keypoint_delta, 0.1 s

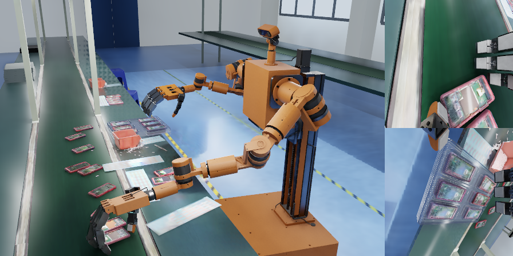R -175 742 2329, -6 98 21, 97 11 -23, 114, tips -129 -30 147, -227 -163 111, -205 -196 107, -177 -221 95. L -260 851 1160, 26 96 -6, -32 3 -95, 87, tips -128 44 141, -197 161 111, -151 173 126, -122 196 114. Base. Camera 872, 0 34 94, 100 0 0

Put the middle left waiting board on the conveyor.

R500500500t500500500i500500500m501501501r501500501 L500500500492501473509500525t499499500i490509498m475522489r477523490 B500500500
